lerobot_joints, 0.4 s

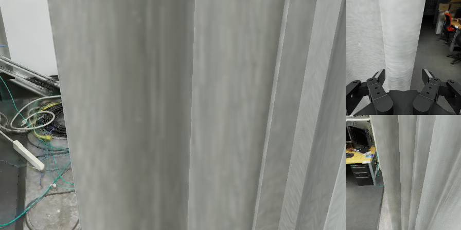R joints -187 -94 131 -197 -95 2, 557 44 405, 92 -20 -34, -21 -98 1, 70. Camera 983 615 1040, -47 -66 -59, -81 58 0
{"j1.pos": -187.0, "j2.pos": -94.1, "j3.pos": 131.3, "j4.pos": -197.4, "j5.pos": -95.1, "j6.pos": 1.6, "grip.pos": 82}

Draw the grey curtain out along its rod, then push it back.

{"j1.pos": -206.4, "j2.pos": -103.5, "j3.pos": 138.8, "j4.pos": -194.8, "j5.pos": -76.9, "j6.pos": -5.0, "grip.pos": 82}
